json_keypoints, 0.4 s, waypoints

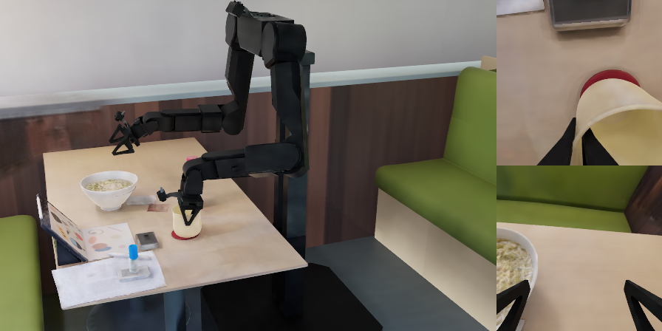R 613 -270 177, 85 -9 -52, -1 -99 16, 99. L 445 233 65, 14 0 -99, -5 -100 -1, 6. Base. Camera 795 1914 879, -29 -89 -34, -95 31 0
{"right": {"points": [511.1, -259.1, 239.8, 613.5, -211.3, 167.8, 612.4, -329.1, 186.9]}, "left": {"points": [428.3, 232.9, 184.2, 444.0, 219.8, 65.3, 445.4, 245.5, 65.4]}, "base": [0.0, 0.0, 0.000]}

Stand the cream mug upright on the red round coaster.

{"right": {"points": [489.7, -259.1, 262.8, 575.8, -193.8, 186.0, 598.9, -302.8, 201.7]}, "left": {"points": [428.4, 233.6, 182.7, 443.4, 202.8, 63.8, 446.3, 263.2, 63.9]}, "base": [0.0, 0.0, -0.001]}
